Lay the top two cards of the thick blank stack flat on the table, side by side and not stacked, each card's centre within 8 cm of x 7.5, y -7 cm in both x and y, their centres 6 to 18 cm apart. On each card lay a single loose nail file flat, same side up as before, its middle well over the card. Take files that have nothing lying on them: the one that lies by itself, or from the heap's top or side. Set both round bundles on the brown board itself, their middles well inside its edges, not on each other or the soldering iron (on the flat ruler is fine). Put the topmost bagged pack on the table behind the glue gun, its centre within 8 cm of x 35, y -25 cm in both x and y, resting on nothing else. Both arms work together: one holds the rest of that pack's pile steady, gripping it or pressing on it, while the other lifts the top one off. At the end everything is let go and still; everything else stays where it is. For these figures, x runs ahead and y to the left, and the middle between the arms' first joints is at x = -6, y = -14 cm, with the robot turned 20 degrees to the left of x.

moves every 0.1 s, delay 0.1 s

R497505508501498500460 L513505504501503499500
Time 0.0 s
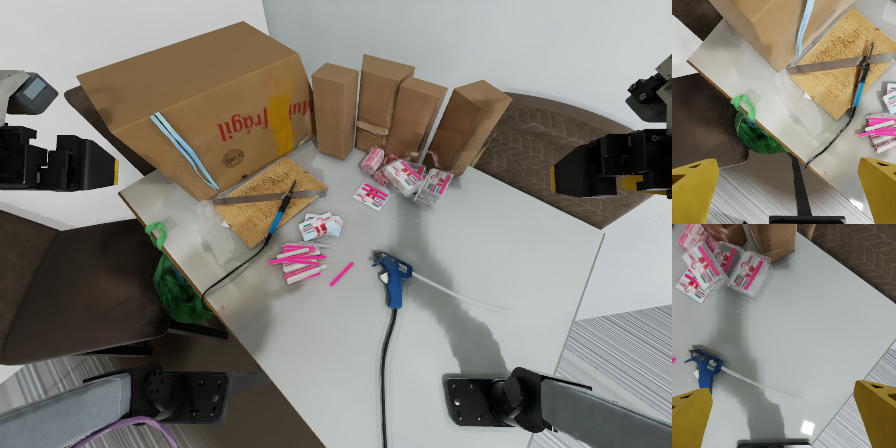C559 R588563302500589546600500500093 L410562305500587548600502497093

R493510516502496500460 L525510508502505499500
R491515522503494499460 L536513512504507498500
R489515527504492499460 L539509515507507498500
R492510525505493499460 L529501513509504498500
R492509526506493499476 L528499515510504498500
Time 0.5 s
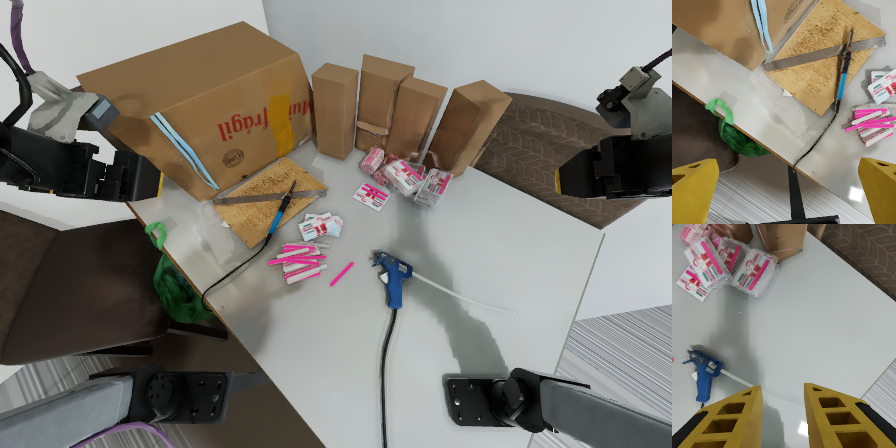C559 R585568306498589546600500505015 L422569308507589545599499486093

R490510527506492499494 L531501516510505497500
R487513530506490499500 L537504517510507497500
R486514532507489499500 L539505518510508496500
R486515534508488500500 L539503519511507495500
R485514534508487500500 L539503520512507495500
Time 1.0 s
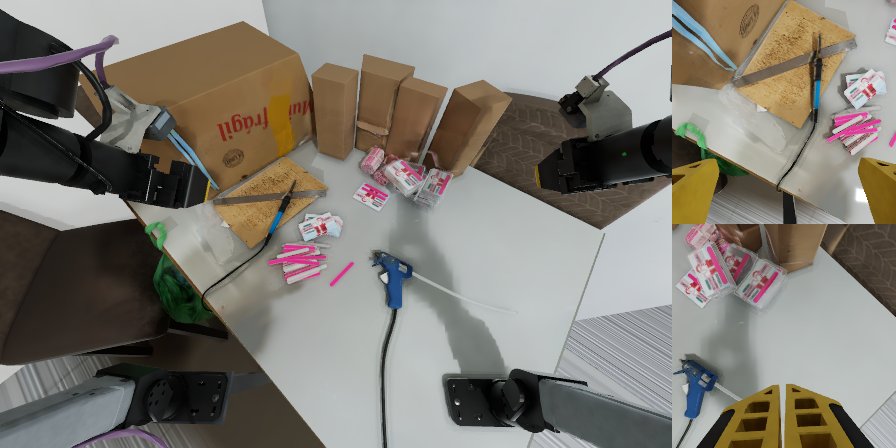C559 R583573314496587548599498513000 L436575312514587548597498474093

R483513535508486500500 L540503521512508495500
R482513536509486501500 L541504522511509495500
R481513535509485501500 L541504523511509495500
R481513534509485501500 L542507524510510494500
R481513535509485501500 L543509523509510494500
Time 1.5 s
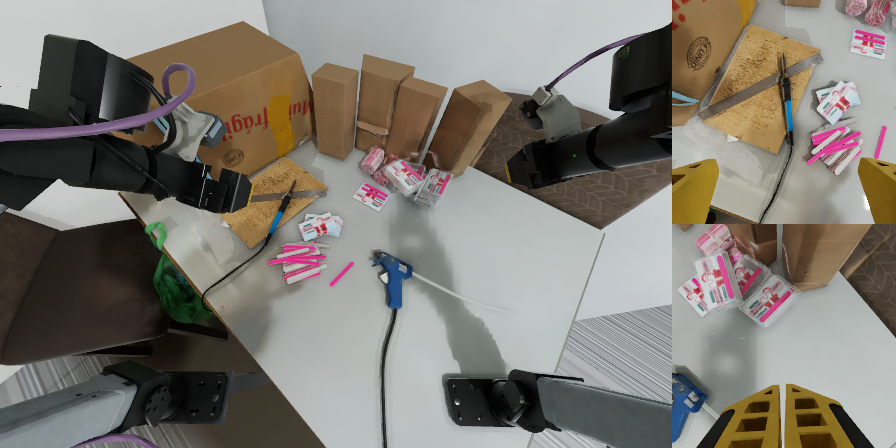C559 R579581325490585552596495526000 L452581317525582552592497461093

R480513534509485501500 L544508523509510494500
R480514534509485501500 L547507523509512493500
R480514533509485501500 L547507522509512493500
R480513533509485501500 L548508521509513493500
R479513533508485501500 L549508520509514493500
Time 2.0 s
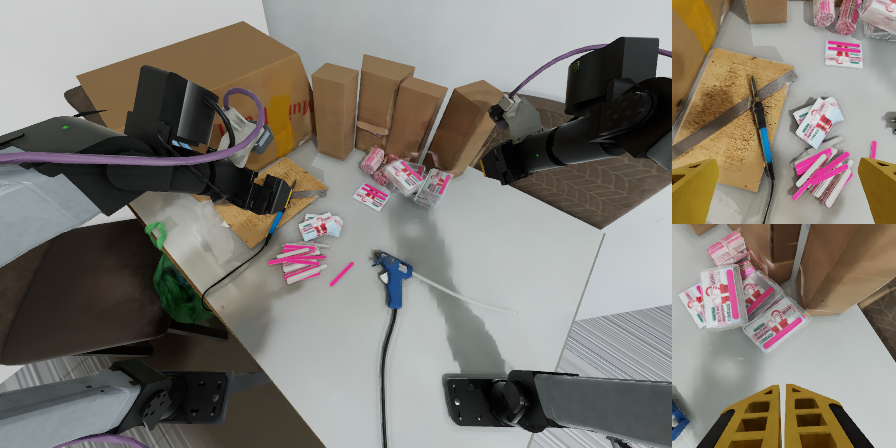C559 R575587334484582554592492538000 L465587322533578553587497450093

R479514533508485501500 L550507520510515493500
R479514533508485501500 L550507519510515493500
R479512533509486502500 L550507518510515493500
R479510533510486502500 L551507518509516493500
R479508533510486502500 L551506518509516493500
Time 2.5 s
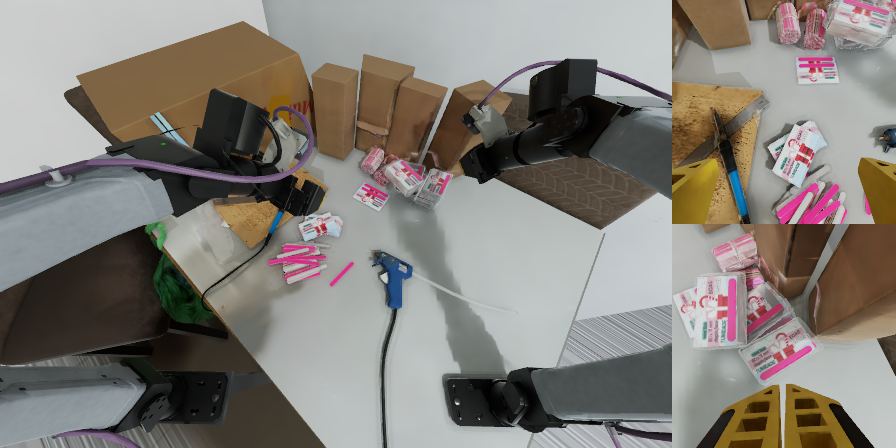C559 R570597345477581554585490551000 L483595328545573551577496437093

R479509532510487502500 L551504519510516493500
R479510532509488502500 L553498520511515492500
R479508532510489502500 L555492522512515491500
R479509532509491502500 L556490522512515490500
R479510531508493502500 L555492521512515491500
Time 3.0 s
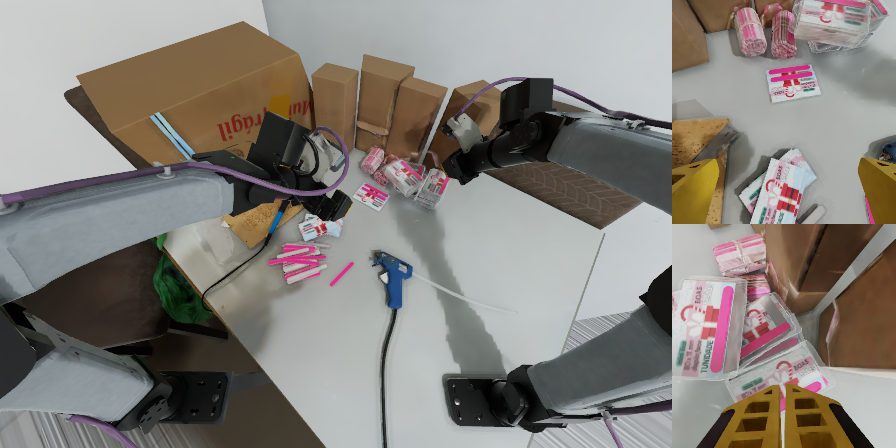C559 R566607353472579554579488560000 L499605333554571545567496426093

R480511530507495503500 L554495520511515492500
R484503524507496503500 L554497519510513492500
R488496518507497503500 L553498519509512492500
R491489514507497503500 L549498518508510493500
R491488512506497503500 L539495514507508494500
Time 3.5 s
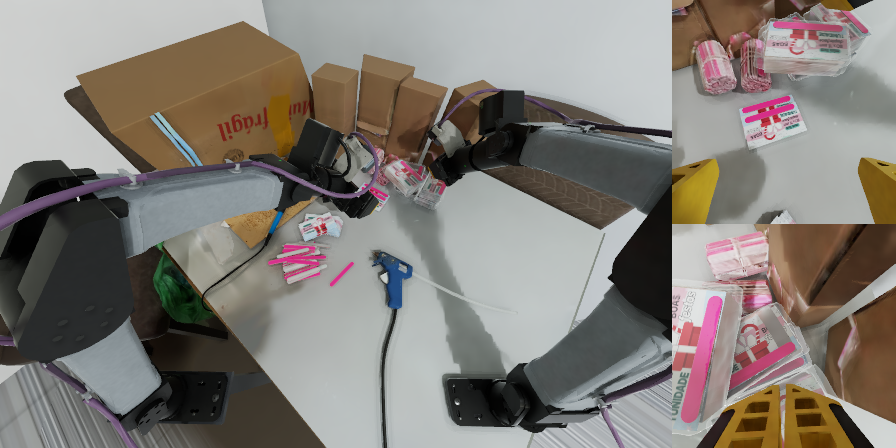C559 R562613359470578555577486562000 L516611339563566542557498418093

R491489510505497503500 L532495513506506494500
R492490510505497503500 L528495512506505495500
R492491509504498502500 L528496514506505495500
R494496505502498502500 L526497512505504495500
R496500502 L523497509504504496500
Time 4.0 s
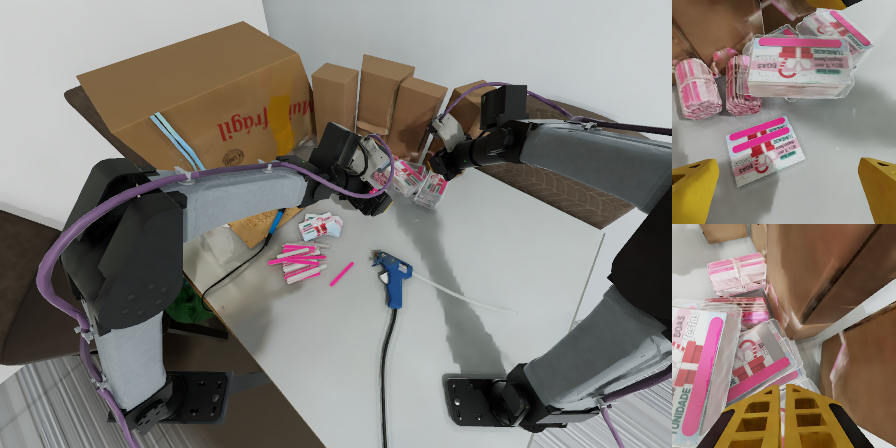C559 R561610361468575558577484562000 L524615343565564541554499416093

R499502500 L520495508504504496500
L519494508504503496500
L518494508504503496500
L518496507504503496500
L518497507504503496500
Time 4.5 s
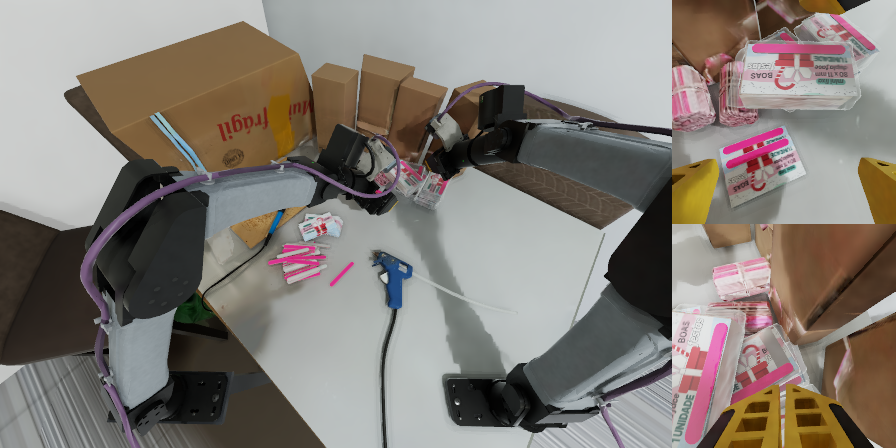C559 R560610362467575557576485563000 L528617345566563541553499415093

L515495507504502496500
L514492506504502496500
L512490506504502496500
L512489506504502496500
L512490505504502496500
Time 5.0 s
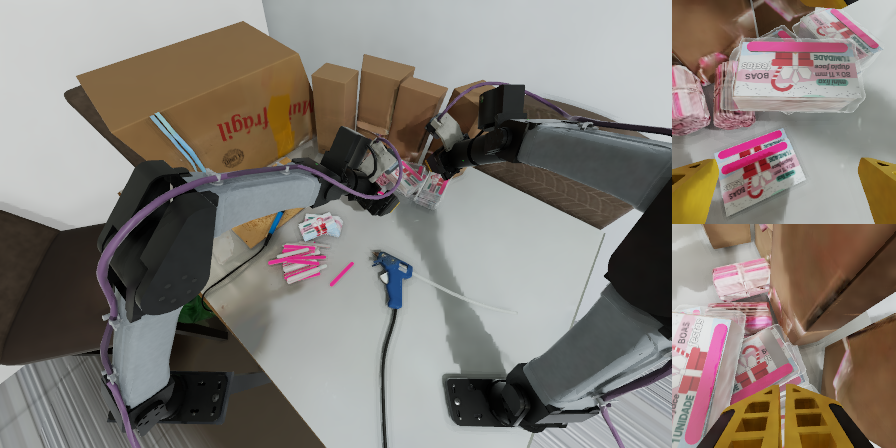C559 R560610362467575558576485563000 L529618345566563541553499415093

L511491505503502496500
L510493503503502497500
L507496502502502498500
L504497500
L502499499
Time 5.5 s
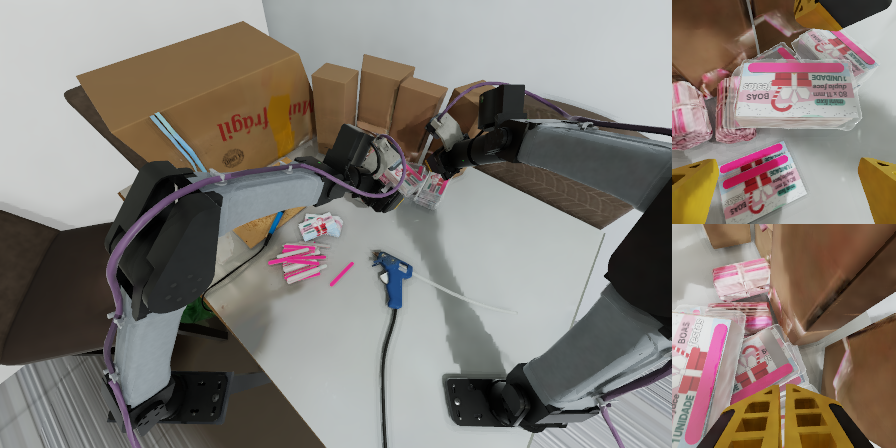C559 R560610362467575558576485563000 L532616347568560542552500415093

hold
hold
hold
hold
hold
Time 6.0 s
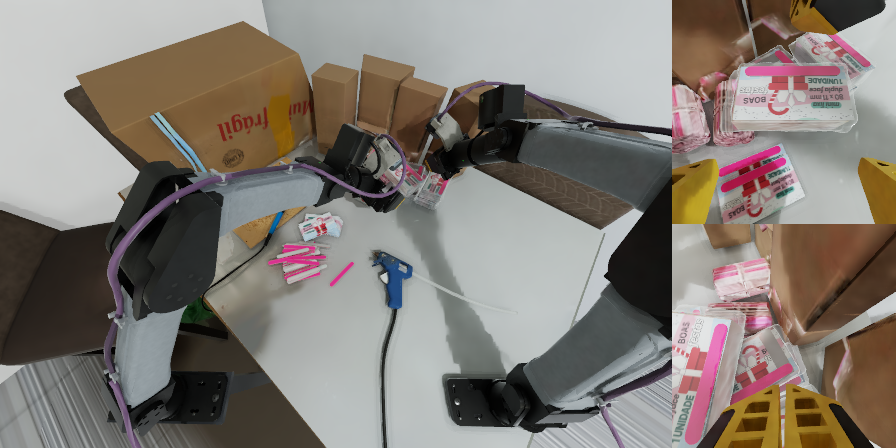C559 R560610362467575558576485563000 L532616347569560541551500414093

R497508503 L503502502502500502500
R495513507 L505504504504499503500
R495514508 L506504504505499504500
R495514508 L504505505505498505500
R495510508 L502504506506498505500
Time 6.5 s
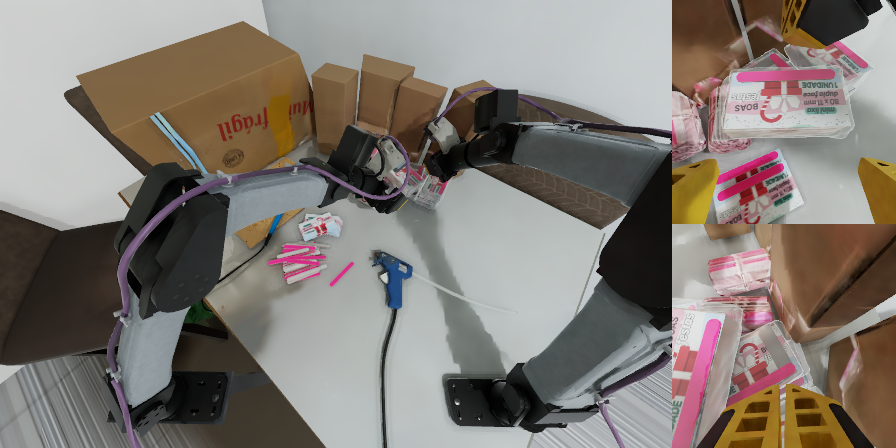C559 R560614362467576555576487564000 L535617346569559541550503413093

R495508509504501499500 L500503508506497505500
R495509508503501499500 L499504508505497504500
R496511506 L500504508505496504500
R498513504 L501504508505496504500
R499514503 L501503508506496504500
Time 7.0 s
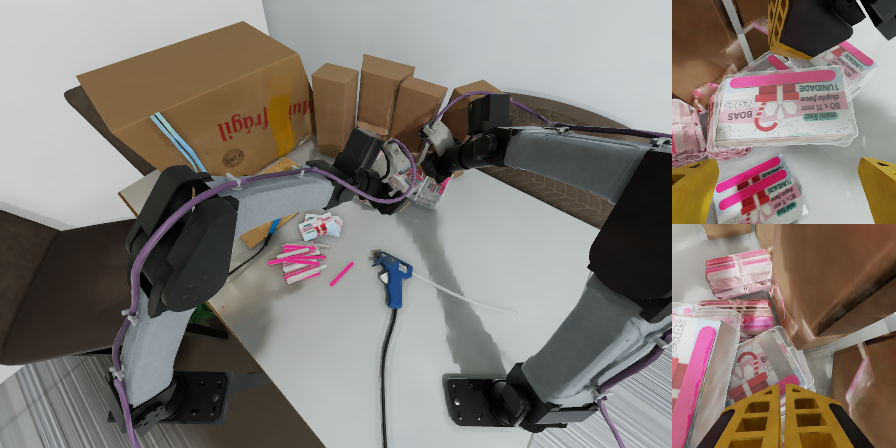C559 R558616364466575556575486564000 L536618347567560544549509413093

R500514502 L501502507506497504500
R500514501 L499501507504497503500
R500513499 L498500507503497502500
R500512498 L497500507502497502500
R500512498 L496500506502497502500
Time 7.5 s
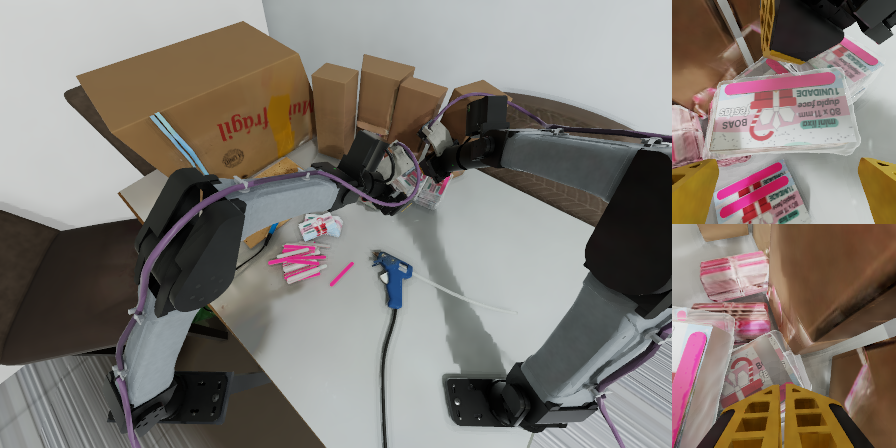C559 R558617366466574558575485564000 L538618348566559546548513414093

R500512497 L496501505502496502500
R500512497 L495502504501496502500
R500511498 L496502503501497501500
R500507499 L497502502
R500503500 L498502501
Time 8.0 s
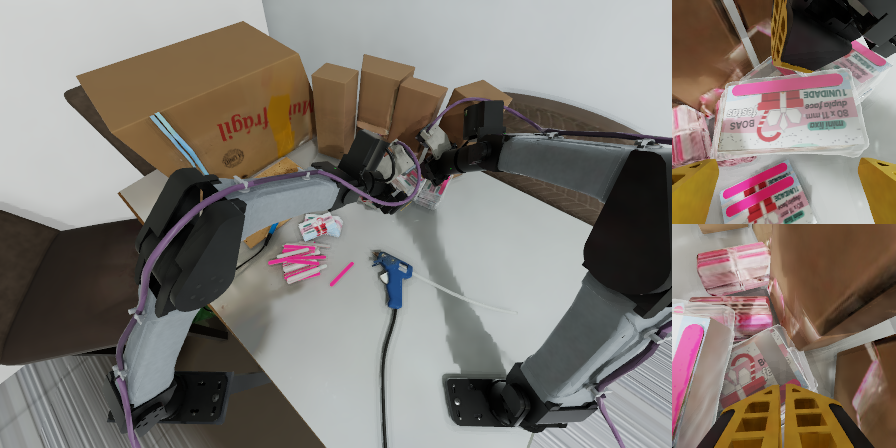C559 R558619365467575557576485563000 L537618349565559548550515415093

R501503499 L499502500
R501503498 L499503499
R501503498 L499503499
R501503498 L499503499
R501503498 L499503498
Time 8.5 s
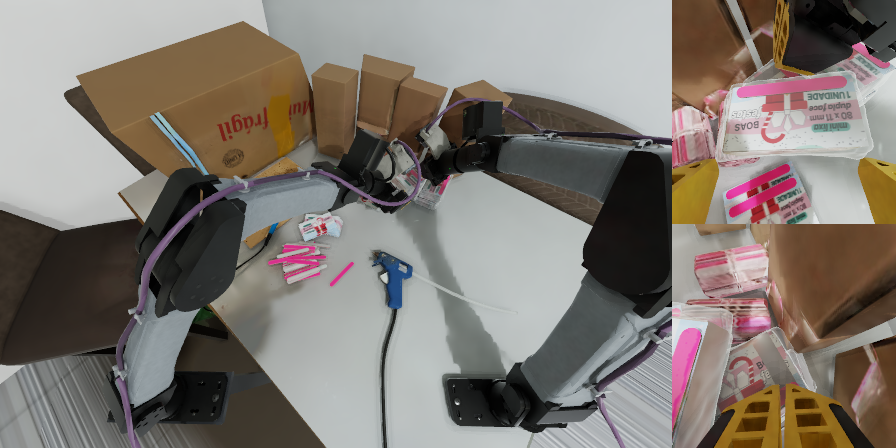C559 R558619365467574558576484563000 L537618350564559549551516415093

R501502498 L499503498
R501502498 L499503499
R501502498 L499502499
R501502498
R500502498
R500502498
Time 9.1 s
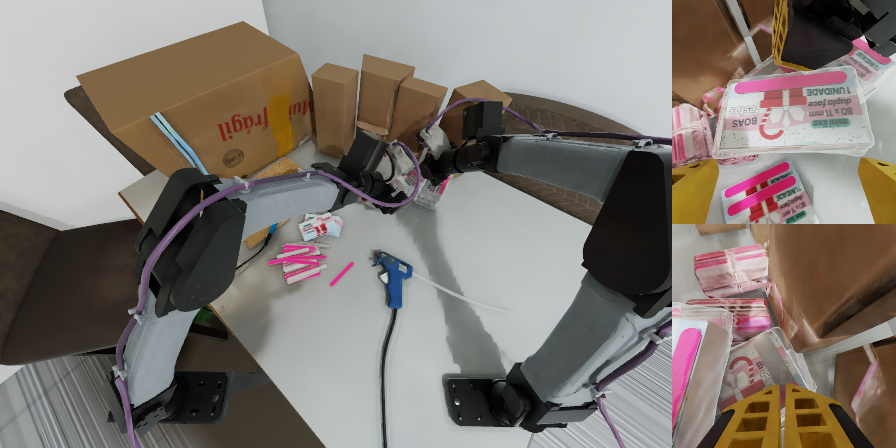C559 R558619366467574558576484563000 L537619349564559549550516415093

R500502498
R500502498
R500502498
R500502498
R500502499
R500503499 L504499502
R500503499 L508499505
R500503499 L511498507
R500503499 L513496508
R500503499 L511496504
R500503499 L510496502
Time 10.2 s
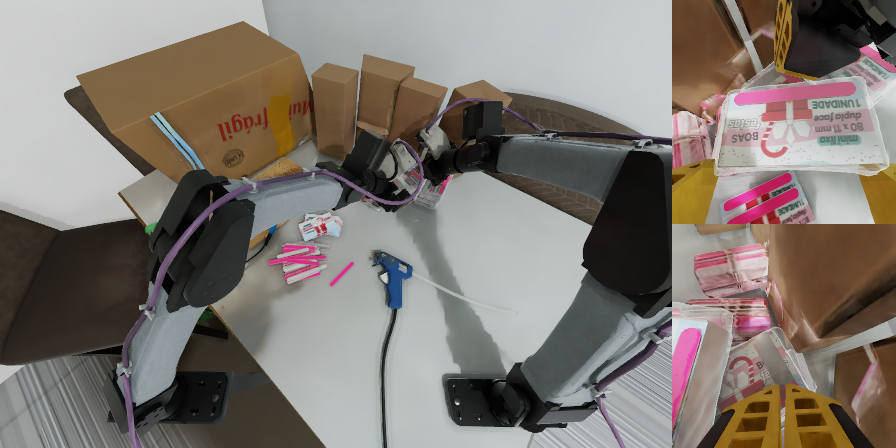C559 R558619365467574558576484563000 L540619351565558550550516415093

R500503499 L509498502
R500503499 L508498503
R500503499 L507500503
R500503499 L507499502
R500502499 L505500501
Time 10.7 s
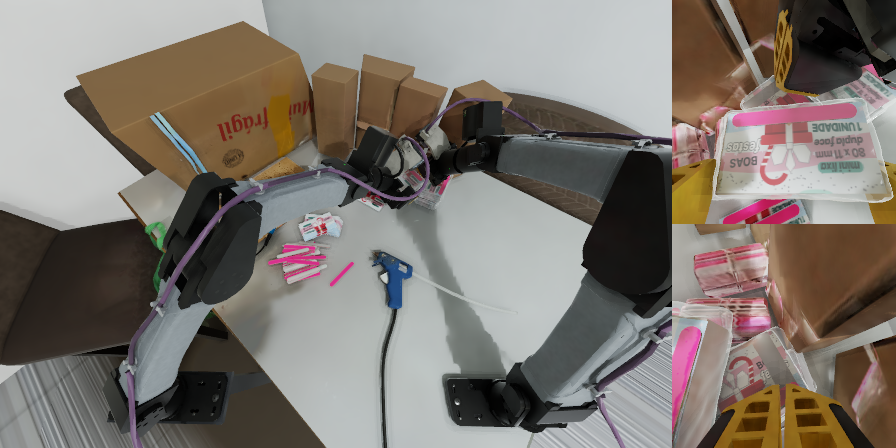C559 R558619365467574558576484563000 L542618353565558550550517415093

R500502499 L504500499
R500502499 L502500498
R500502499 L502499499
R500502499 L502499499
R500502499 L503499499
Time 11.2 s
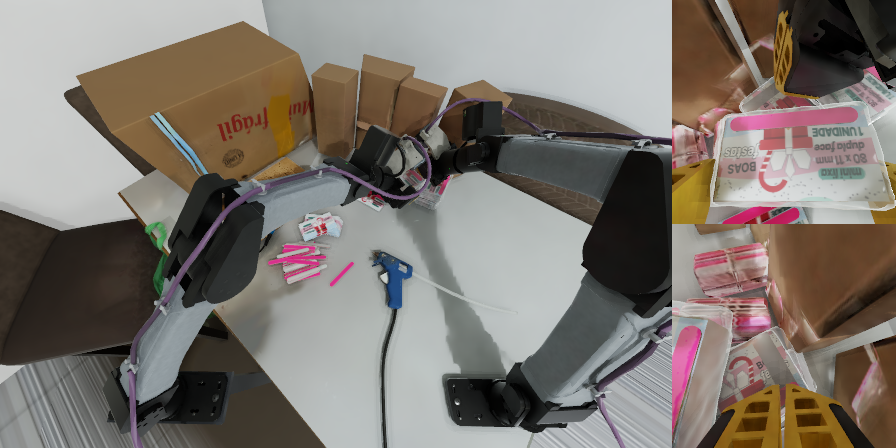C559 R558620365467574558576484563000 L543618353565558550550516415093

R500502499 L502499499
R500502499
hold
R500502499
hold
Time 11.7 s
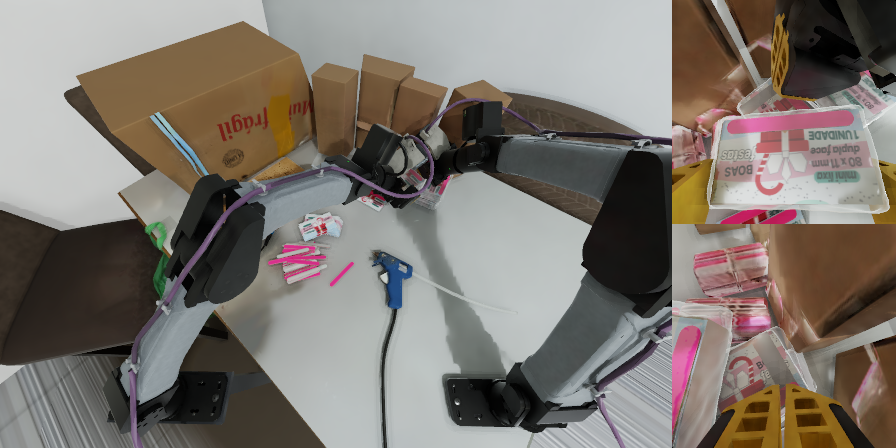C559 R558620365467574558576484563000 L544618353564559549550516415093

R500502499
hold
L500499500500500500486
L500499500500500500486
L500499500500500500491
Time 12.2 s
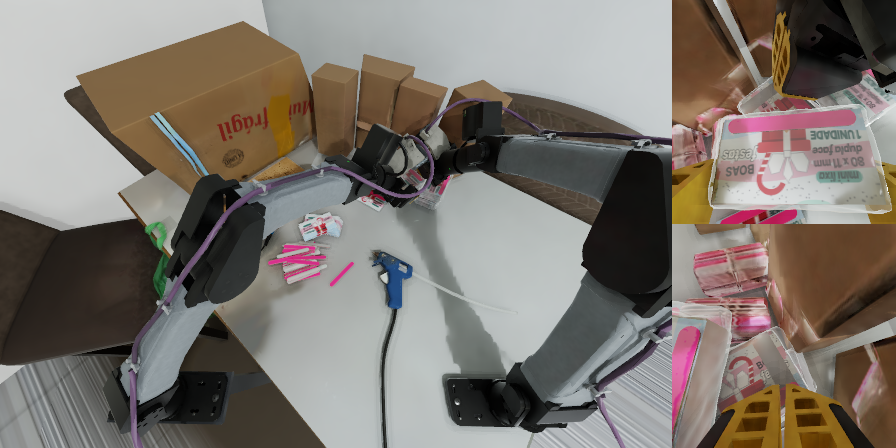C559 R558620365467574558576484563000 L543618353564559549551516415088

L500499501500500500493
L501499501500500500493
L500499501500500500493
hold
hold
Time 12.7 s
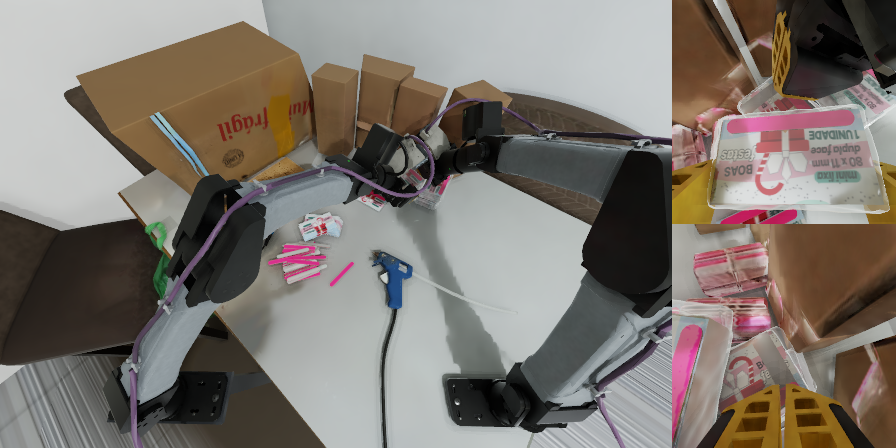C559 R558620365467574558576484563000 L544618353564560549551516415087

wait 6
L497496500
L494492499
L489487497
L485482494
L480476490
L477470488
L477465483
L479461479503501498490
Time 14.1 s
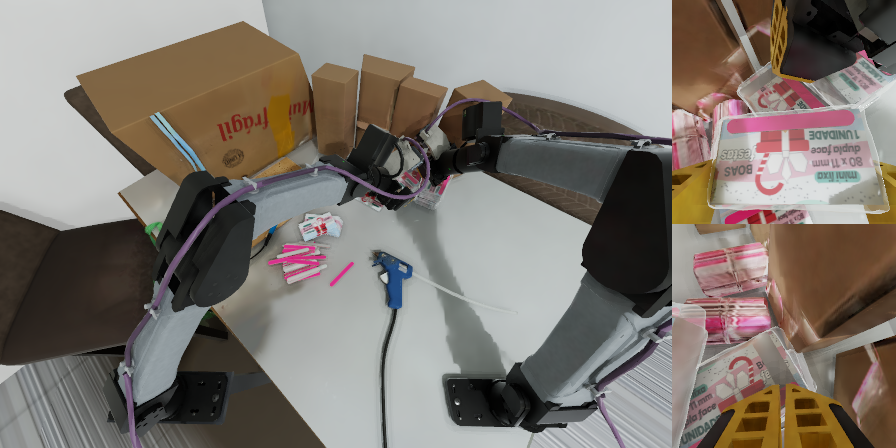C559 R558620366467574558576484563000 L539618350562563548551515415086

L485461474504501496490
L492462471505501495504
R502491495 L504468469506501494500
R504481492 L516472466507501494490
R507467487 L528477468507501493490
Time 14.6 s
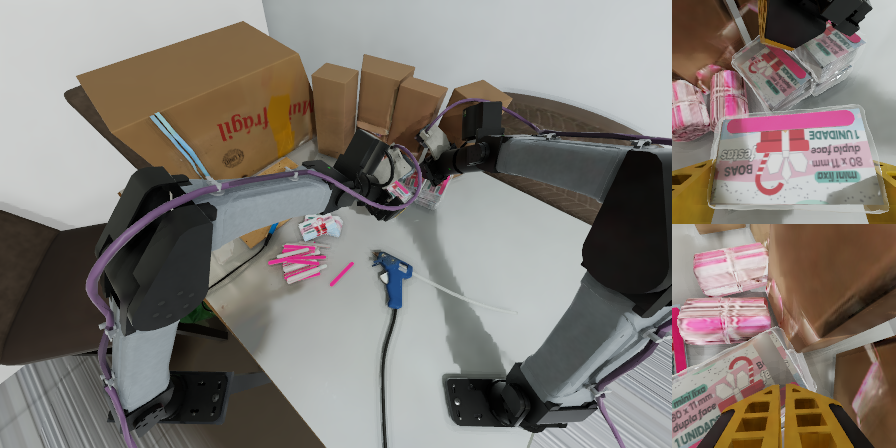C559 R558620366467574558576484563000 L533616340559566546550514415086

R510454483 L532480472507500493504
R508453483 L524477485507499492500
R511442483503500500500 L520481492506497493490
R515430487507501501500 L519487495505497494490
R514430494510501501500 L514488499504497495504
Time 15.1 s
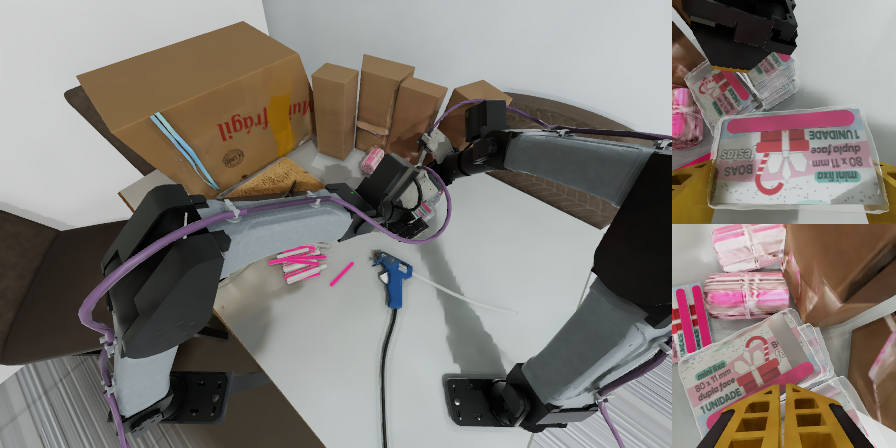C559 R559619357468581549576491564000 L543616328562564545548515413086

R514421495513501501500 L519492498504498495500
R509429502514500501500 L517492499504499495490
R506434505515499501500 L514492500504499495490
R513431501513501501500 L517494498504499495504
R521425494512504501500 L522496496504499495500
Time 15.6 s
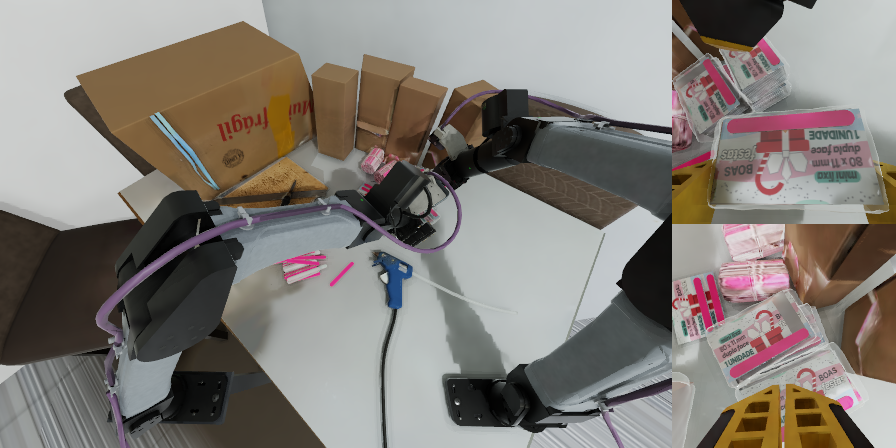C559 R562613352469584546578494563000 L547617326561564546549515414086

R519426497513503501500 L520495497504499495490
R513430503515502501500 L515493498503500495490
R514431499513502500500 L517493498503499495504
R512437498512502500500 L516490501504499495500
R522436491511504500500 L518498500503499497490
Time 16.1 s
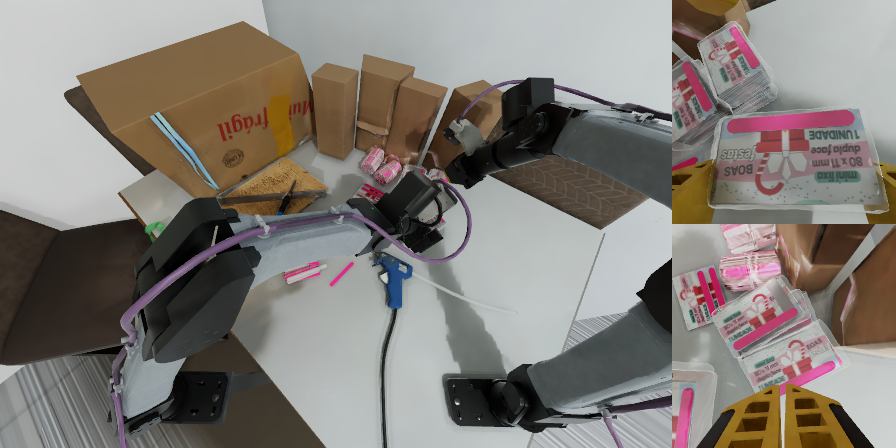C559 R568607347471585543580497559000 L551619323562563547549516414086

R530435485510506499500 L519506495501500499490
R536436480509508499500 L521511493500499500504
R529440486510506498500 L515510494
R528444484509506498500 L509512495499499502490
R529447482507506498500 L505511497499499502490
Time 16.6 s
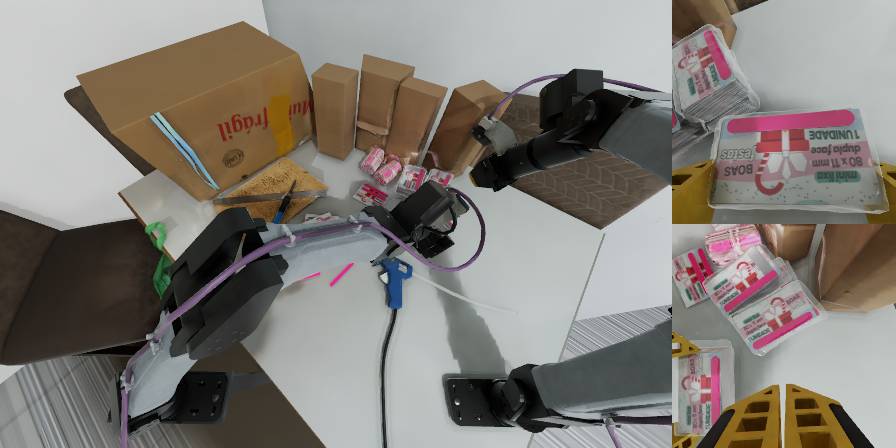C559 R578601339475588540586500552000 L558624321562564546549516414086

R535448478506507497500 L505511499499499503504
R529448484509505497500 L504509499
R528448482509505496500 L503509498499499502490
R529449479508505496500 L502508497
R533450477507506496500 L503507497499500501504
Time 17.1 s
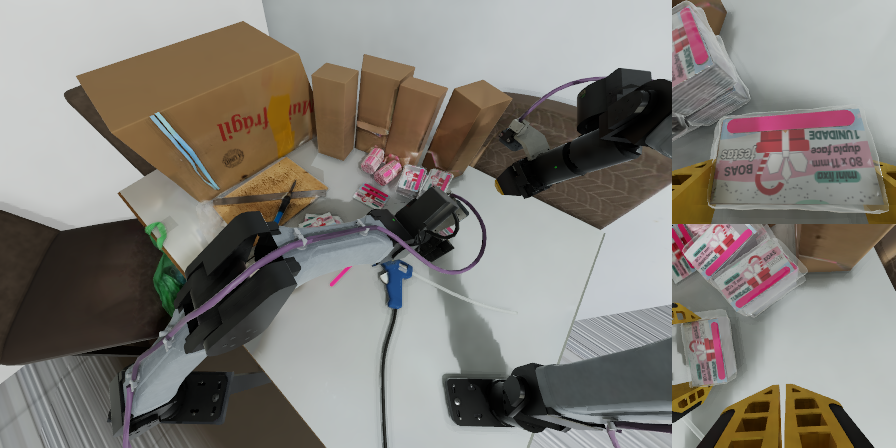C559 R589599330479592534590504543000 L559628321559567545549516414086

R529451482508505496500 L503505498
R524453483509503496500 L504505498500500501490
R519455485509502496500 L503504498
R519456486510502495500 L503503498500500501504
R517455490511501495500 L503503498
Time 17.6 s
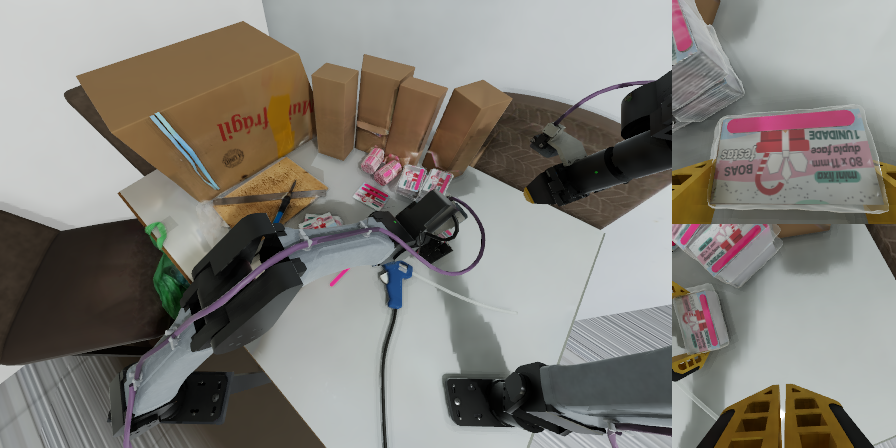C559 R599597322482594529593507535000 L559631321558568545548515414086

R514456492511501495500 L503502499
R512456494512500495500 L503502498500500500490
R511458495512500495500 L502502498
R511459496512500495500 L502502498500500500504
R511458496512501494500 L503502498
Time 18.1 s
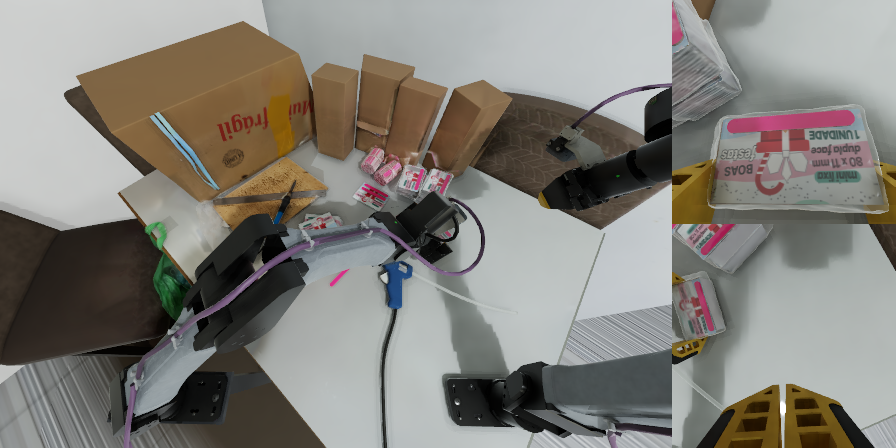C559 R603595318482595527594508533000 L559632320557569544548515414086

R510458497512501494500 L503502498
R508459498512500494500 L503502498
R507459500513500494500 L503500498
R506460501513500494500 L503500498501500500490
R505461501513500495500 L503500499501500500504
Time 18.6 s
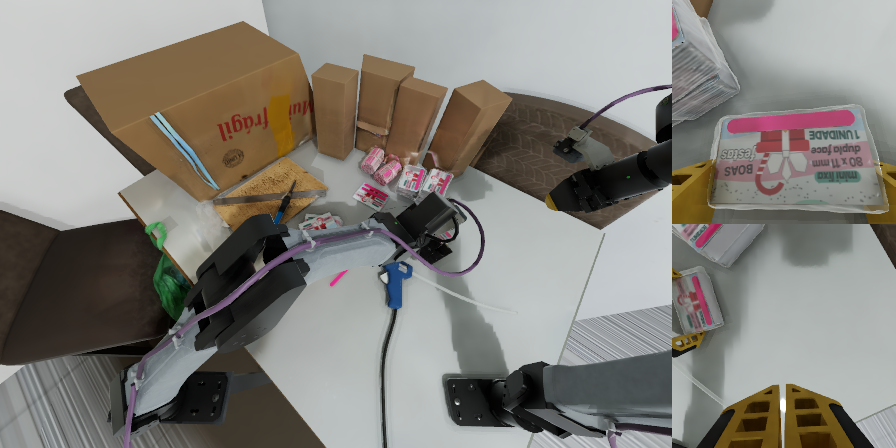C559 R605595316483595526594509532000 L559632320557569544548515414086

R505461502514500495500
R505460502514500495500
R503464502513499495500 L499500501500499500490
R500473502509499497500
R497487501505499499500 L499500501500500500504
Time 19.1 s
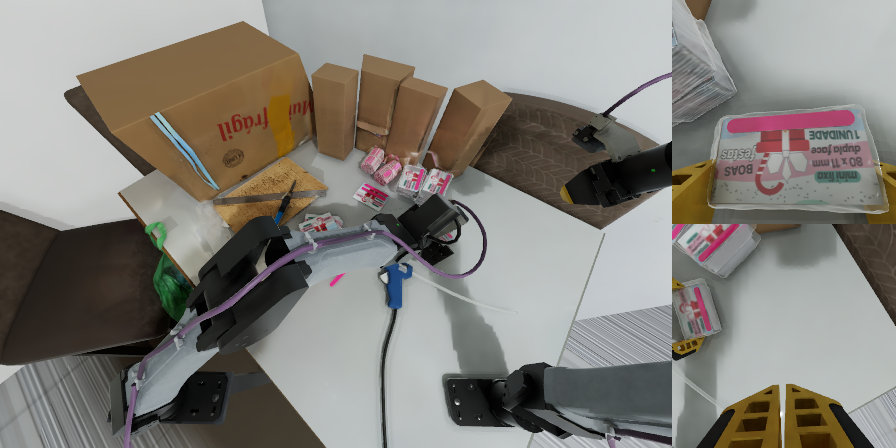C559 R607586316488593534595501532000 L560632320557569545548516414086

R498499502
R498503501
R498503501
R498504500
R498504500
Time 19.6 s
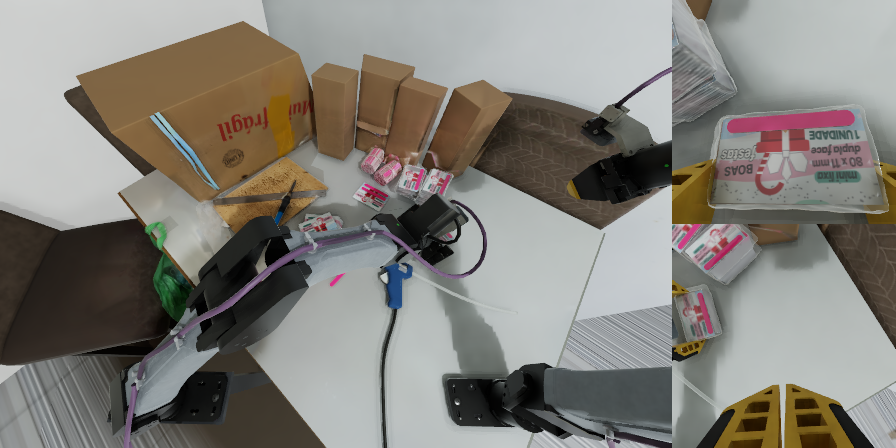C559 R606584316488592537595499532000 L560632320557569545548516414086

R499504500
R499504500
R499504500
R500503500
R500502500
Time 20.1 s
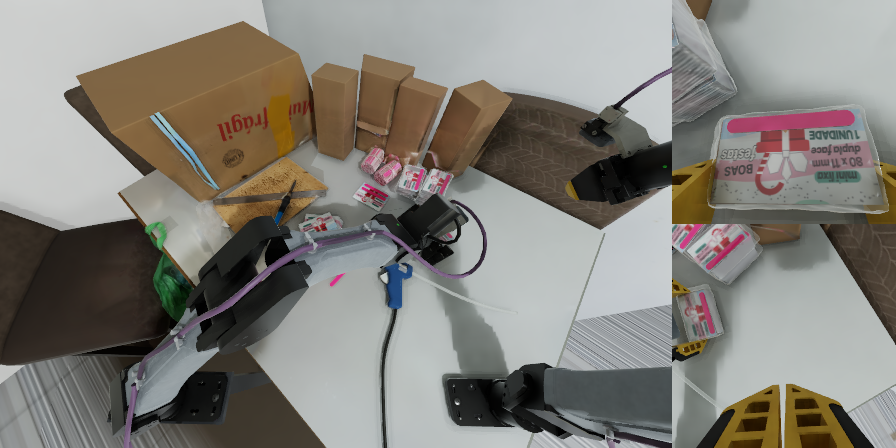C559 R606584316487592537595500533000 L560632320557569545548516414086

hold
hold
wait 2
L500500500500500500514
L500500500500500500508
L500500500500500500505
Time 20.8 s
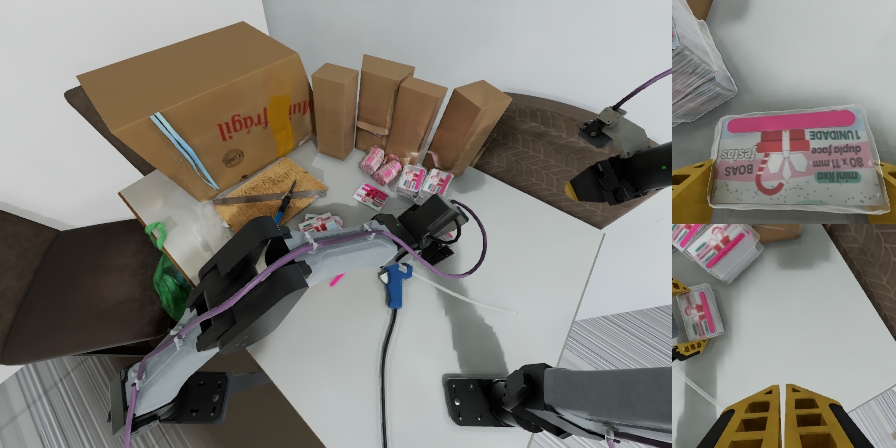C559 R606585316487592536595500533000 L560632320557569545548516414090

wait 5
L499494498
L498488496
L496479494
L495470492
L494460490
L494448488
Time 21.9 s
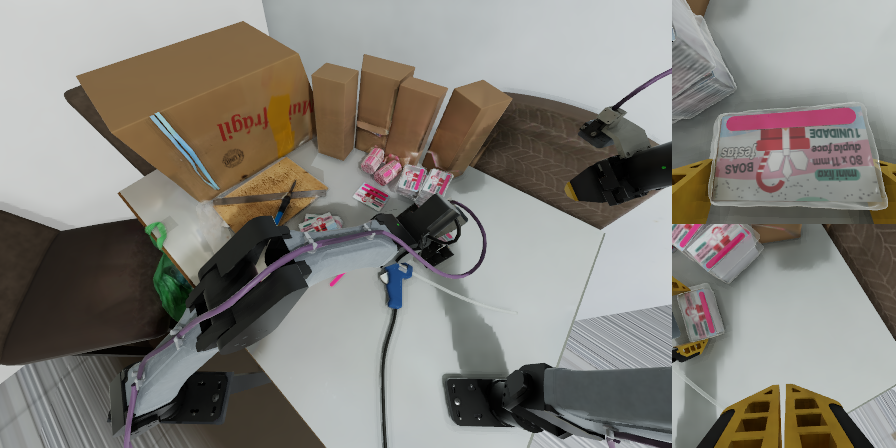C559 R606585316487592536595500533000 L559632319556570544548516414092

L486444495501498496500
L477447502501496494500
L467459513500494493500
L463468523499492491500
L472474525499493491500
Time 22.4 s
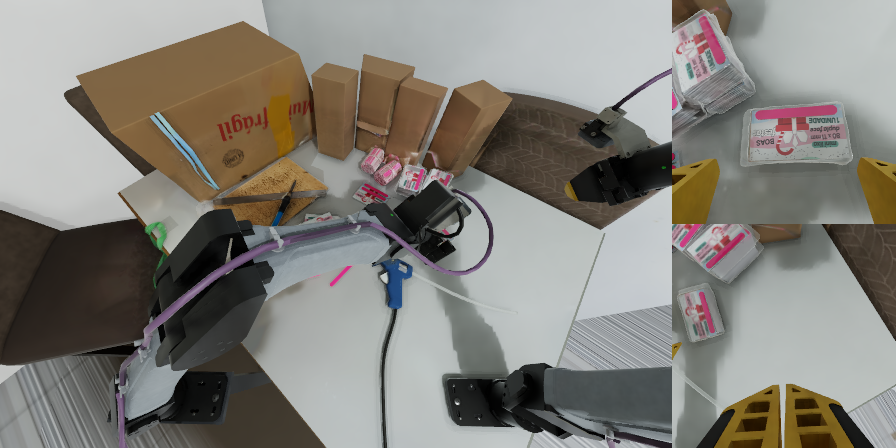C559 R606585316487592536595500533000 L555621317557569545549516414092

L475475529500493489500
L479473528501493486500
L482472522501495486500
L480470528502493485500
L479468533502493483500
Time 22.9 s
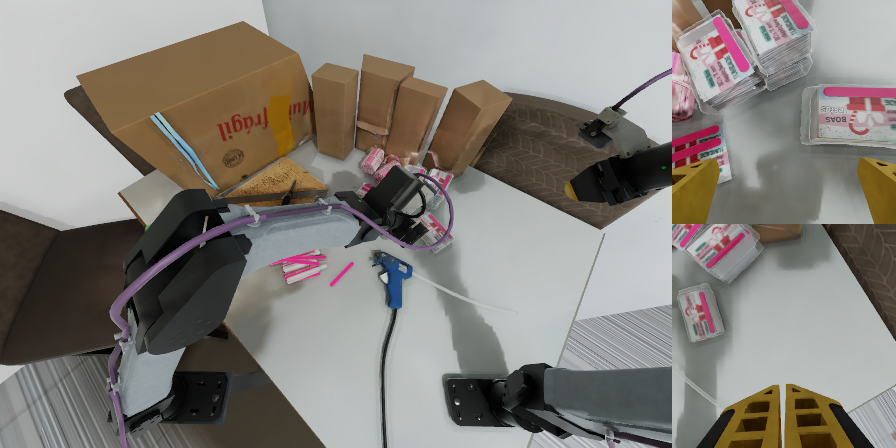C559 R606585316487592536595500533000 L541623329555568549559511420092

L481468529502494484500
L479469531502493484500
L479469532503493484500
L483469527503495485500
L482471529503495485500
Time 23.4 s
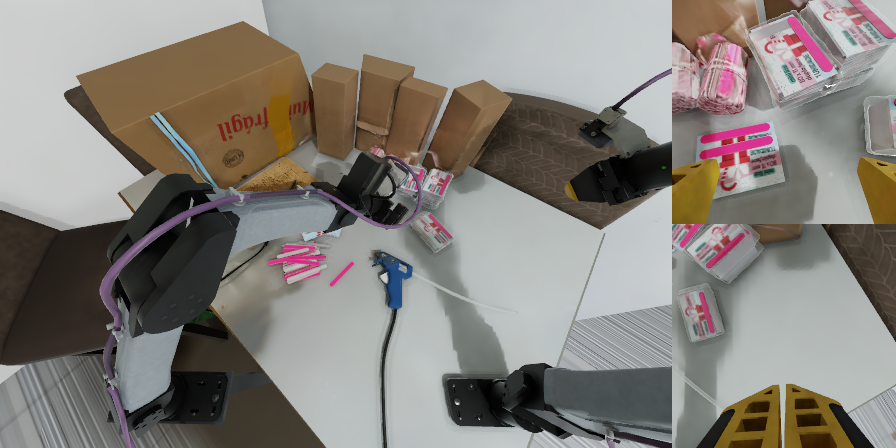C559 R606585316487592536595500533000 L533623340556563554567504426092

L483473529503495485500
L485476527502495486500
L490480519502497489500
L498487515501499492500
L504493513501500493500
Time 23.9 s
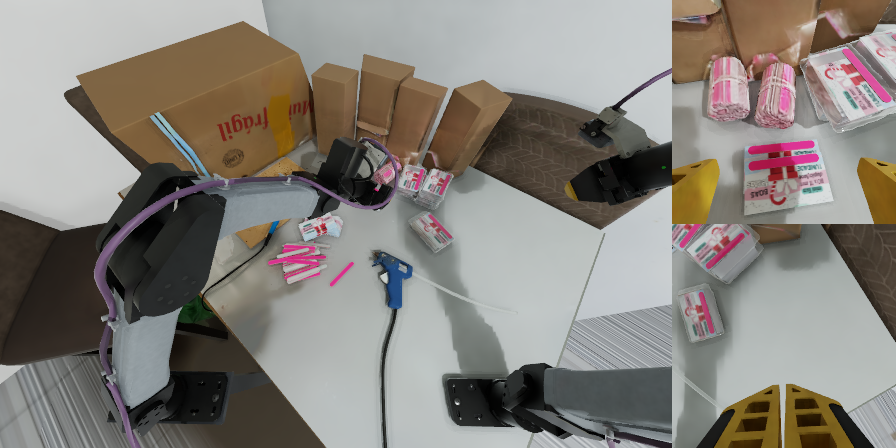C559 R606585316487592537595500533000 L525619352558556559573497432092

L507496514501500494500
L507498516501499494500
L505499516501499495500
L504498515501499495500
L504496515501499495500
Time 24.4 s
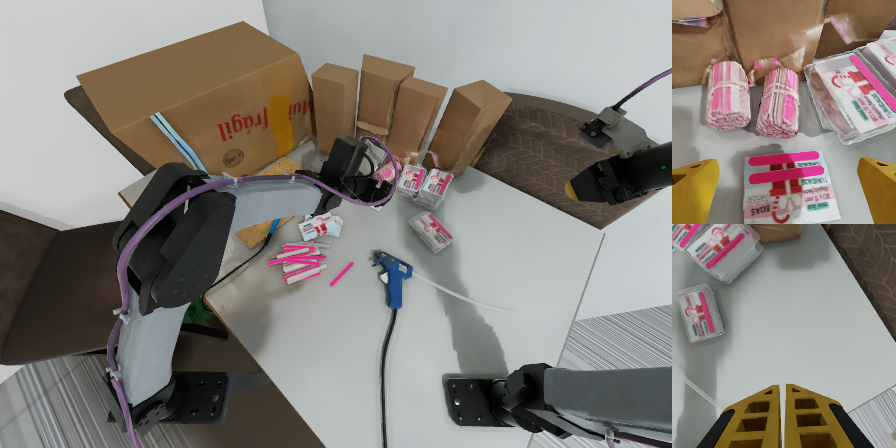C559 R606585316487592537595500533000 L526621355559555559573495432092

L504496514501499495500
L503496513501499495500
L502496510501500496500
L501496508501500496500
L502494507501500496500
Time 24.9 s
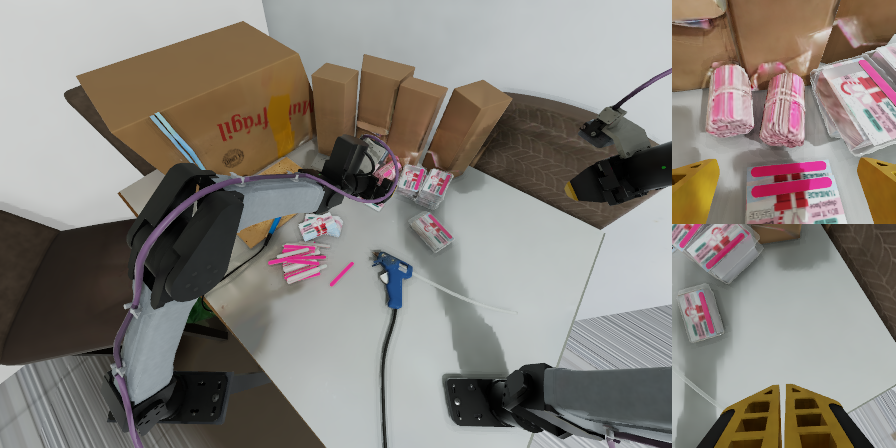C559 R606585316487592537595500533000 L527622358559554560574494433092

L502494507501500496500
L502494507501500496500
L502494506501500496500
L501495505501500496500
L500496504
L501497502
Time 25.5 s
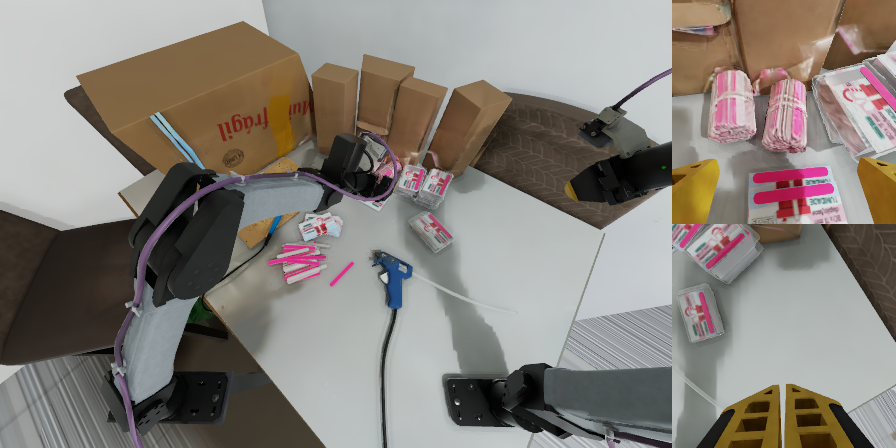C559 R606585316487592537595500533000 L527621360561552560573493433092

hold
hold
hold
hold
L500501499500500501462
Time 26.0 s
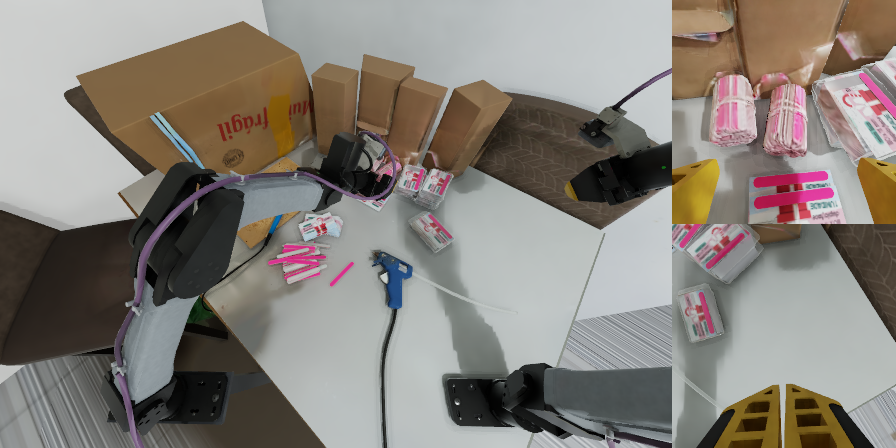C559 R606585316487592537595500533000 L528620360561551561573492432092

L500501499500500501462
L500501499500500501480
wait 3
L502506501500501500500
L503512503500502500500
L505518505499504499500
